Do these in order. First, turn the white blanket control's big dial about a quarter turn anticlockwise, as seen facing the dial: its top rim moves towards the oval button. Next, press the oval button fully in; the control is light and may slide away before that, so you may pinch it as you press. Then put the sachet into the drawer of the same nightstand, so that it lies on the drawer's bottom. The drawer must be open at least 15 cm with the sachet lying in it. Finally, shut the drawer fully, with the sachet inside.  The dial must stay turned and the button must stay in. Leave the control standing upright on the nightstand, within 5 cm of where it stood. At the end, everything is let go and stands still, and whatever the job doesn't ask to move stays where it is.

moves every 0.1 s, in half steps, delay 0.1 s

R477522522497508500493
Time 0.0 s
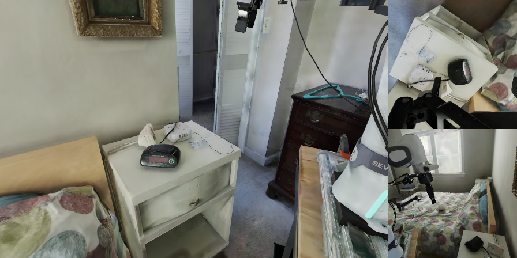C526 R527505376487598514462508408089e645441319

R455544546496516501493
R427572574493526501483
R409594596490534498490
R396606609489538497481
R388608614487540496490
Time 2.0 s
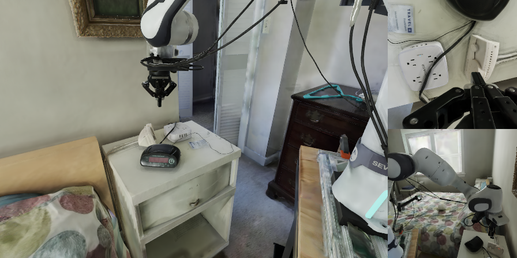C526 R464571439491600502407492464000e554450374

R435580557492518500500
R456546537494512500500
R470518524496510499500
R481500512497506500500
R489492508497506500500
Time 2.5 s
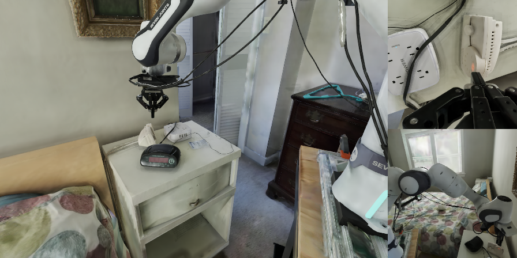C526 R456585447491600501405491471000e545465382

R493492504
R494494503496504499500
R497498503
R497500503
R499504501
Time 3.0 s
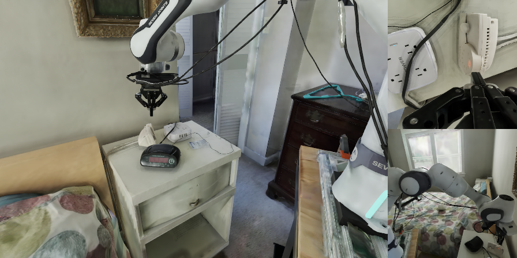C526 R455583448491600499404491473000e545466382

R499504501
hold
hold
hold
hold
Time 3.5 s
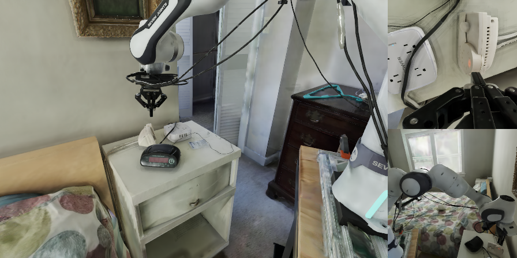C526 R455584448491600499404491473000e544467382

hold
R494518494503498500500
R489536491
R487546490
R487550496
R487536504
R490522510506500503500
R491508511506500503500
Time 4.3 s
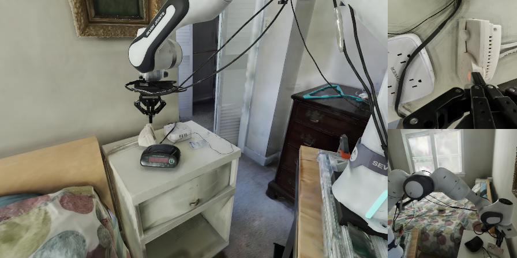C526 R454591446492600498404492472000e543470383

R490502510506500503500
R491500508504500504500
R493500507
R494502506
R499504501
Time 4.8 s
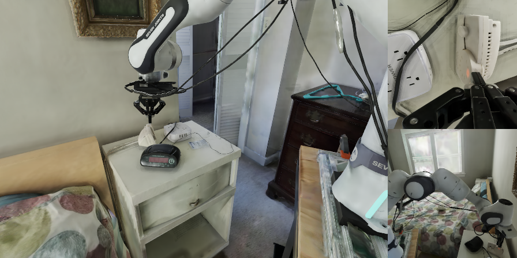C526 R453591447491600500404491472000e542471383

R500504500
hold
hold
hold
R503498497
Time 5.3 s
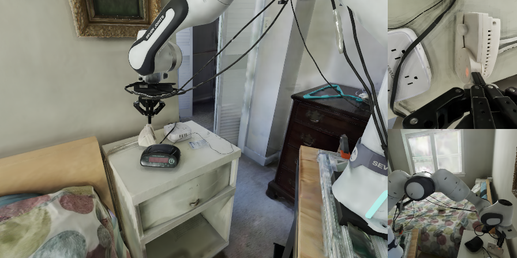C526 R453591447490600500404491472000e542471383

R503498497
R504498499
R504498499
R504498499
R504498499
R503498500
R501496499
R501496499
R503496500
R503496500
R503496500
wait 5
R500504500
R500508500
R500514500
R499516501
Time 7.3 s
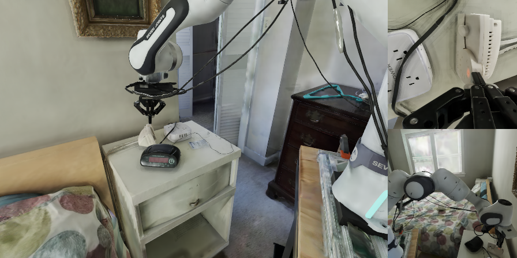C526 R453591447491600500404491472000e542471383

R497518503
R494518503
R497520497
R502520490
R505520485
R506520477
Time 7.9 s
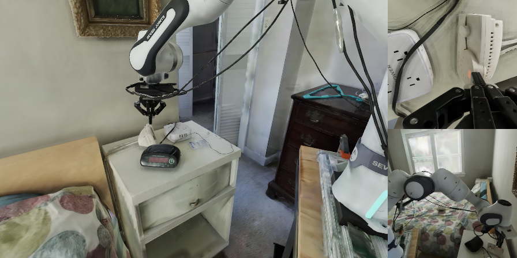C526 R453592447490600501404491472000e542470383

R509520472
R512520469
R510520470
R510520470
R510522470
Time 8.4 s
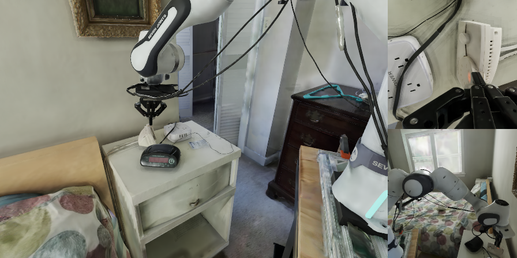C526 R454592444490599501405490472000e543468382

R509522472
R509524472
R507522476
R505514485
R503514486
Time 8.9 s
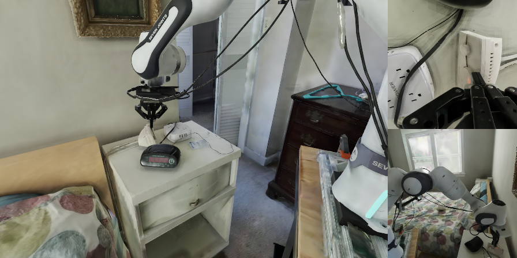C526 R456593440490599500405490472000e543467380

R502496487
R500480489
R494472500
R488470511
R488480522
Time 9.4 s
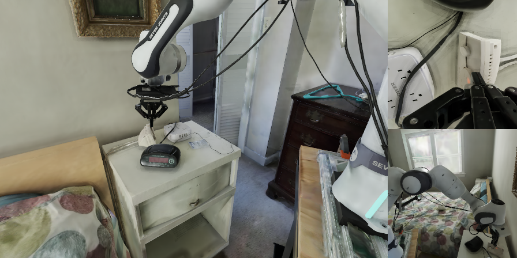C526 R456591440489599501405490472000e544465380

R487492532
R487506538
R485516539
R485532531
R485542522
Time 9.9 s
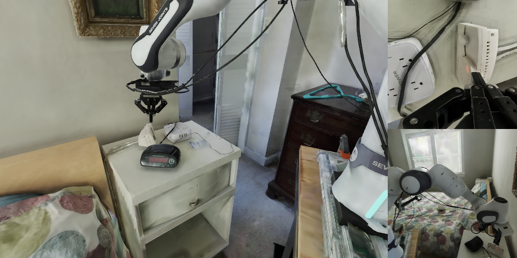C526 R455588444489599501404490473000e544465381

R486542514
R484538512
R484532512
R484528512
R486530511
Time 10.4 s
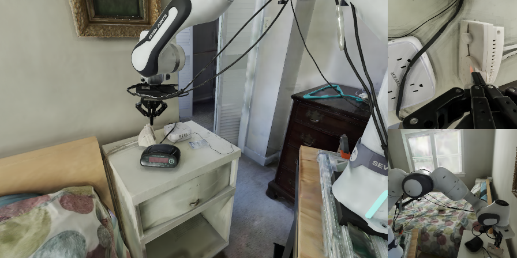C526 R455592445490599501404491473000e543468382

R487530510
R489530503
R492530497
R494530491
R496532484
R499532479
R500532475
R502532470
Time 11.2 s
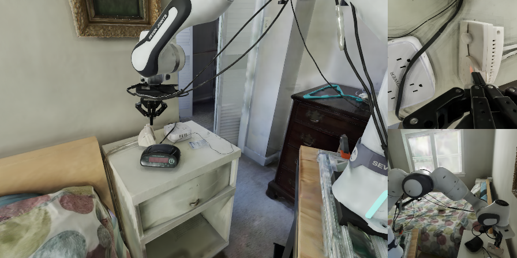C526 R455592445490599501404490473000e543468382

R502532465
R503532463
R503532463
R502530473
R499520484
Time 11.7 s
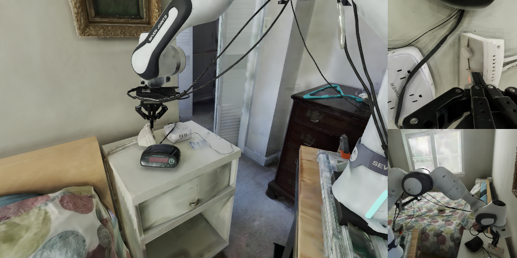C526 R456594440491600500404491472000e543467380

R496496496
R494474500
R491460506
R491452508
R491450511
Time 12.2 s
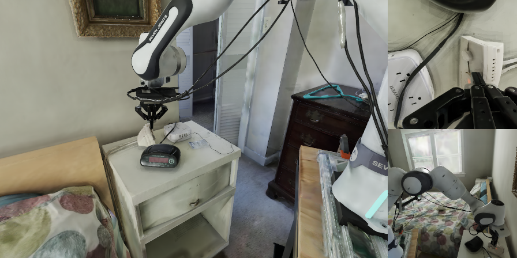C526 R456592439490599501405490472000e543466380

R493452515
R497468514
R497484511
R497500508
R497510506
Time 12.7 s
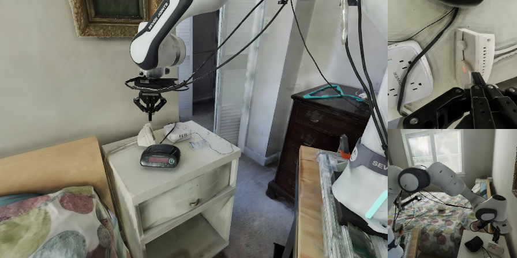C526 R455585441489599501405490472000e545463379

R500500500500500500500
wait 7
R499502493499500501540
R499502487497498503540
R496506479494496506540
R495508472493496507540
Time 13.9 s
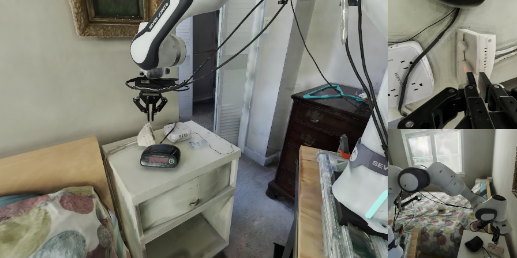C526 R455586441489599501405490472018e545463379

R493510467490494510540
R493512467490494510537
R496512473490496510528
R498512477491496508518
R493532481493496507509
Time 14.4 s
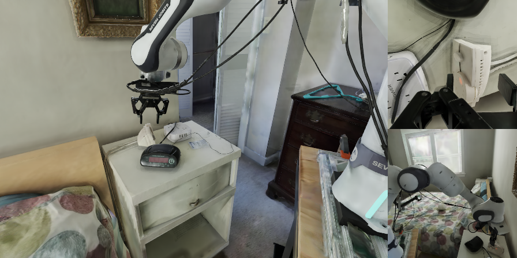C526 R455588436486599498405486470066e546462379

R488552484494498506500
R483566488494498506500
R479578493494498506500
R476576495496498504500
R475568500496498504500
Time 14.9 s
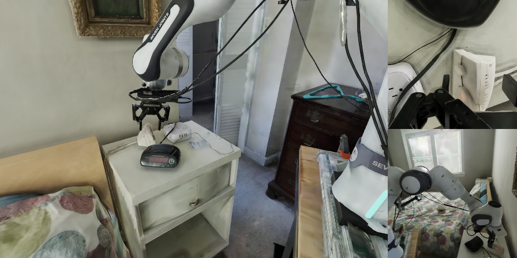C526 R455596433486599496406485470070e544465380

R472548505497498506500
R472530505497498506500
R473516507497500506475
R474510505497500506475
R476508504496500504477
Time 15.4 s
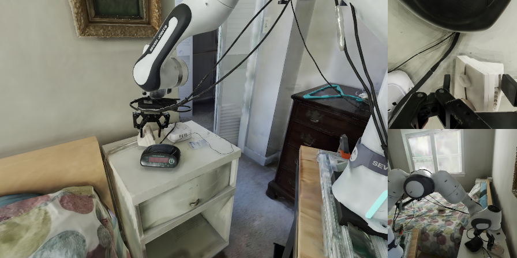C526 R455602433485599496406485470063e542469381

R482514504496500504488
R490518504
R491518503
R491518503
R493518501
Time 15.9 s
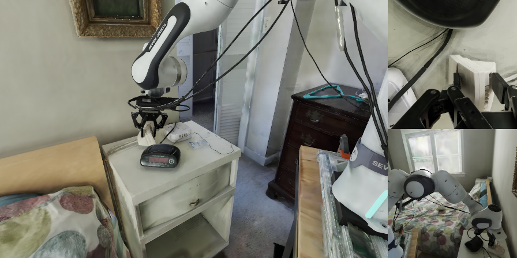C526 R453601434483599496406483470046e542469381

R493518501
R494518500
R496520499
R497520497
R497520497
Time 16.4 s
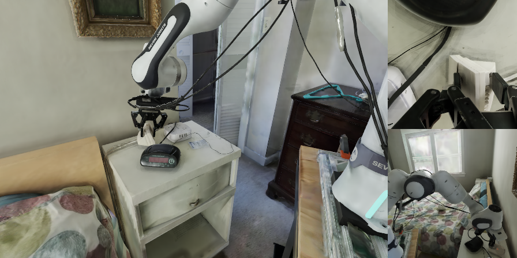C526 R452600434483598496406482470046e542470382

R497520497
R497520497
R497520497
R497520497
R497520497
R497520497
R497520497
R497520497497498500525
R497520497497498500525
R497518497497498500523
R493508498497498500513
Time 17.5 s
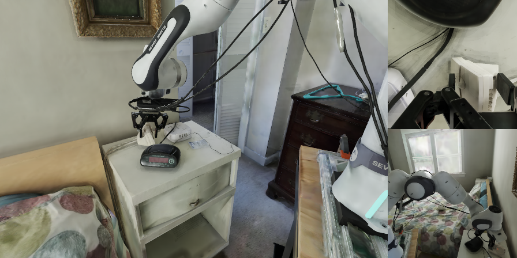C526 R453603434484599495406483470062e542470382

R490496501
R493488501
R497488500
R503492497
R506494494
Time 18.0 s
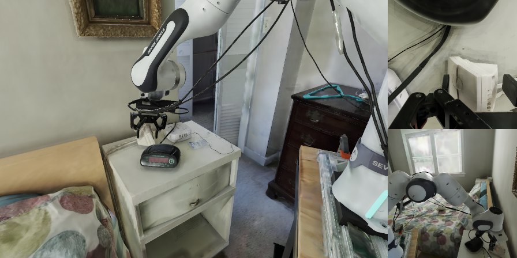C526 R451603434483598495407482469070e542472383

R506496494
R507496496
R506496497
R511460500
R516426502
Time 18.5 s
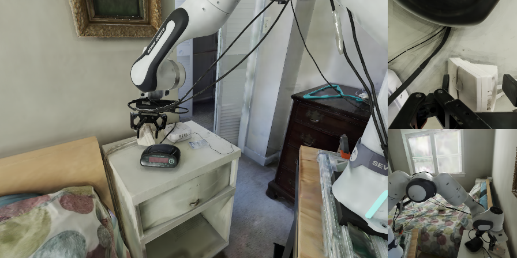C526 R452603434483598494407482469070e542471383

R531396495
R547380485503500497500
R582404446507494490500
R615432411513490482500
R642466382517486475495
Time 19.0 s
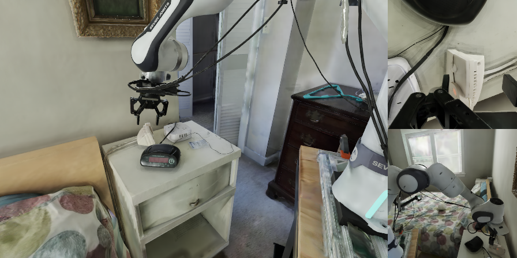C526 R455587432484598494407483468070e547461379

R654486368520484472495
R654496365523484475494
R652500367524484476500
R649506370527484479500
R644512372529484481500
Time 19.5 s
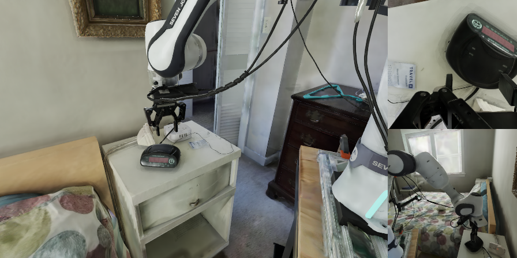C526 R479586409502600502410503456063e554445364

R634526374530482482500
R625540373529482484500
R607572389530482482500
R589600403533482482500
R559634437537484481490
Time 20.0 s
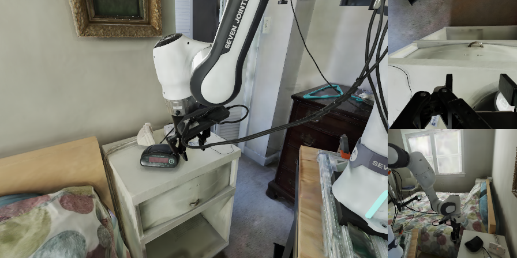C526 R502594386517596520419525447063e556440350

R532662464539488479490
R506684494540490481487
R487694518540490481495
R474690539538488485495
R469680552538486488500
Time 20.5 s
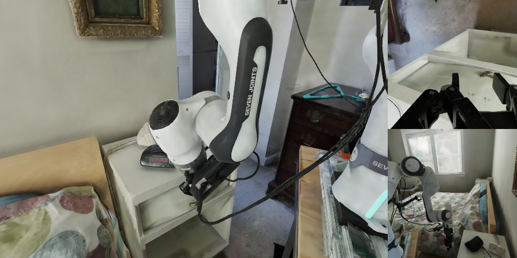C526 R511619378530587540428548450048e538457337

R466664563536486491500
R465650567534484492500
R465624562528486495500
R467602555524486496500
R471566539518490499500
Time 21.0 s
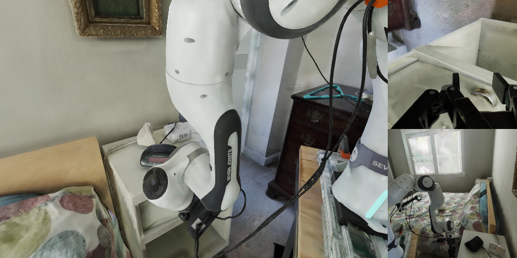C526 R510646386534576555435561455048e523487329

R475536526513492502500
R477516517510494504500
R481504512507494504500
R486500508507494504500
R490500510507494504500
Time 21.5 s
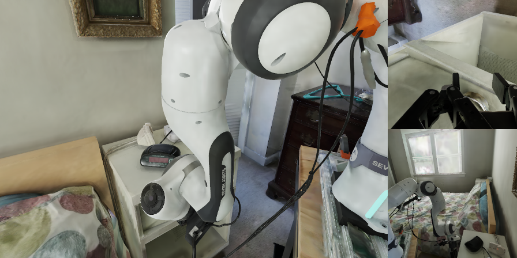C526 R507652389534574559437564456048e522496328

R493502507506496503500
R497504503
R499506501
R499504501
hold
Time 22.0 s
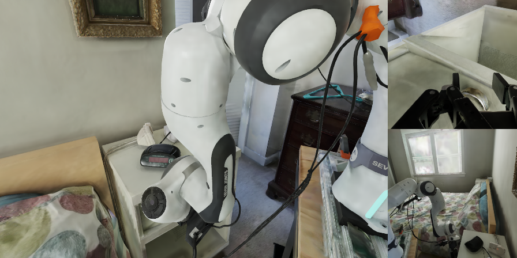C526 R506652389532572561437565457048e522497326

hold
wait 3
R496502504
R493502510
R490502515
R488502520
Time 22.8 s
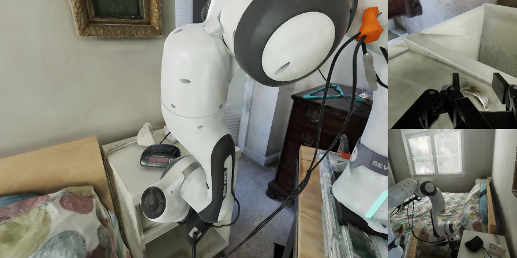C526 R505652390531572562437564457048e522497327

R490504518
R491504517
R494504514
R494504511
R496504510
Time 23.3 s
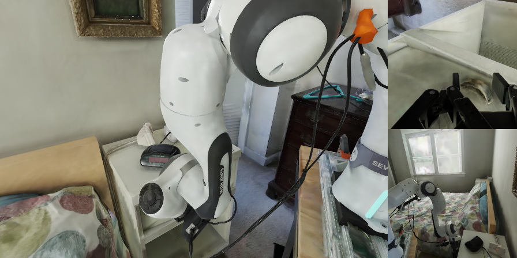C526 R504652393531572562436564458048e521498328

R497504506
R499504504497498497460
R499504504497498497460
R499504504497498497460
R500502506497498497466
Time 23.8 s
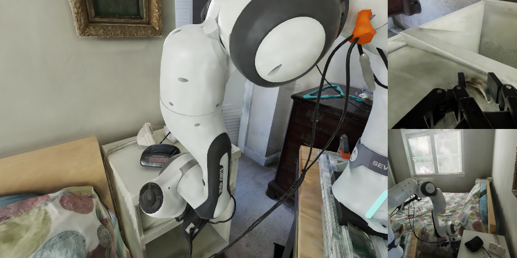C526 R503652393531572562436564457034e521498328

R499504504497500497468
R499504504497500497468
R499504504497500497468
R499504504
R499504504
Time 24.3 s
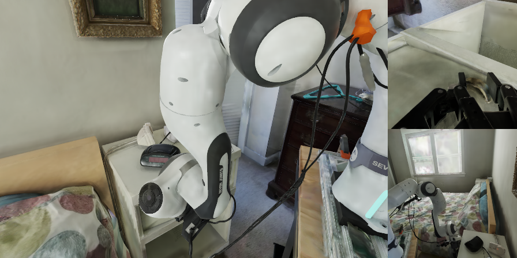C526 R503652393531572562437564457033e521498328

R499504504
R499504504
R499504504
R499504504
R499504504
R499504504
R499504504
R499504504
R499504504
R499504504
R512502483
R525500462
R541498441
R555498419
R568498401
R574498390
R578498385
R577498387494504503490
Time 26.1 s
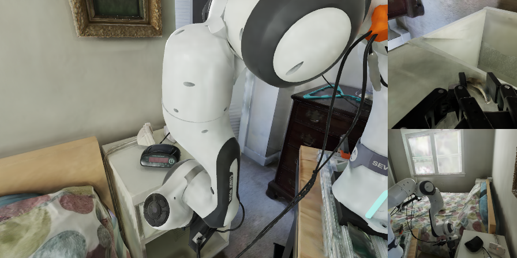C526 R509652385531571563438566457032e523497322

R575496388494504503490
R573496391493504504490
R573496391493506504490
R571496392493506504490
R571496392493506504490
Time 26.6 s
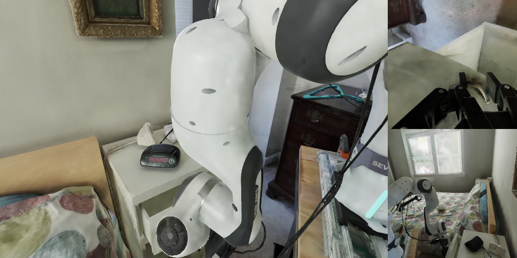C526 R519652371531570564439566457032e526494314

R571496392493506504490
R564496402493506504490
R558496410494506506490
R542496431494506506516
R531496448494506506516
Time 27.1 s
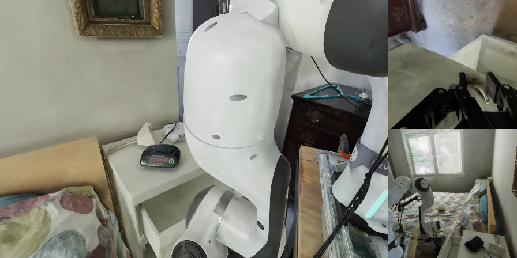C526 R527652359531570564439566456032e528492307

R522496462493506504516
R519492473496508504509
R519488485499508501500
R517486489500506503500
R513488490
